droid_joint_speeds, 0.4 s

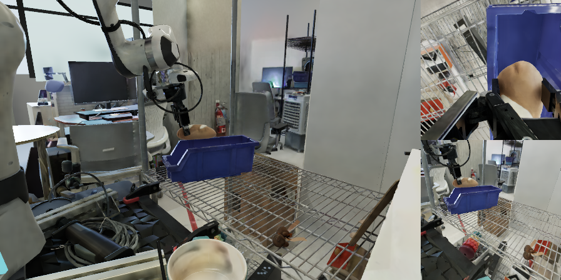R joints 26 17 2 -128 -21 153 63, 523 267 155, 21 -5 -98, 29 96 1, 49. Camera 73 -496 352, 57 78 -25, 80 -59 0

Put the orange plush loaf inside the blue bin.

[0.07, 0.18, -0.01, 0.11, -0.06, 0.05, 0.13, 0.89]
